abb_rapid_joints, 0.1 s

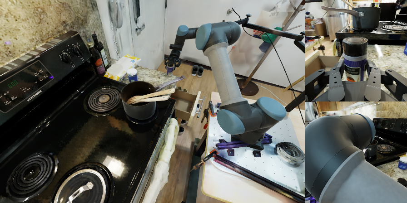R joints -233 -29 52 -37 -58 -173, 546 -281 220, -8 98 -20, 100 8 0, 42. Camera 315 551 845, 26 -59 -76, -91 -41 0
MoveAbsJ [-232.7,-28.7,51.7,-36.6,-58.2,-172.7], vmax, fine, tool0;
g_MoveTo 41.9;

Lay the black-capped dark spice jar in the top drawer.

MoveAbsJ [-232.5,-28.8,51.2,-36.4,-58.4,-172.5], vmax, fine, tool0;
g_MoveTo 1.9;
